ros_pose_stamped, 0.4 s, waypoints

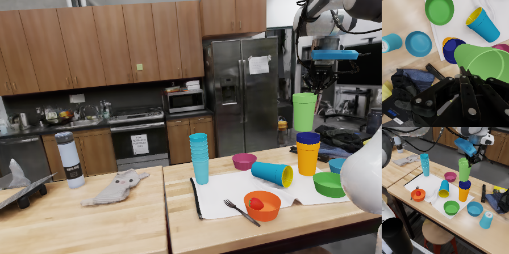R 507 -267 341, 6 9 -99, 49 87 11, 3. Camera -207 435 494, 94 -23 -25, -27 -96 -10
pose: {position: {x: 0.5070, y: -0.2671, z: 0.3408}, orientation: {x: 0.254, y: 0.966, z: 0.050, w: 0.020}}
gripper: {position: 0.0026}

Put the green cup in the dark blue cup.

pose: {position: {x: 0.5033, y: -0.2856, z: 0.3407}, orientation: {x: 0.257, y: 0.965, z: 0.052, w: 0.010}}
gripper: {position: 0.0000}
